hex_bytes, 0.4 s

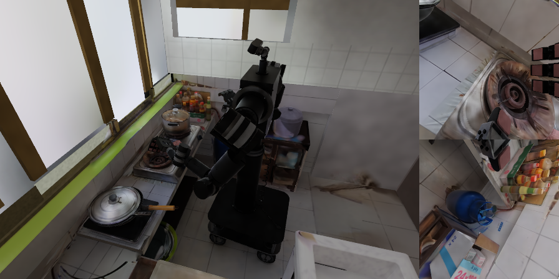R 141 917 1849, -86 36 37, 39 -1 92, 117, tips -37 84 167, 70 211 227, 66 238 202, 64 257 169. L -337 1043 1304, 21 74 63, 95 0 -31, 90, tips -27 -95 161, 5 -190 194, -1 -215 170, -2 -231 139. Camera 1226, 0 56 83, 100 0 0

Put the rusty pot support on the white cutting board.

80080080080080080000080080080080080080080080080080080080072F78592D5C774397253C80080080078E8687B679186C7BA79186B7C2
